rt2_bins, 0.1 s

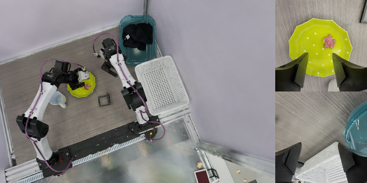R 376 -272 131, 11 11 -99, 64 -77 -1, 86. L 401 -14 87, 1 -52 -85, -99 9 -6, 57. Camera 9 -263 1107, 19 -7 -98, -35 -94 0

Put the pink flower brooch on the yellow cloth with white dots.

0 128 128 128 128 128 128 1 126 127 127 128 129 114 84
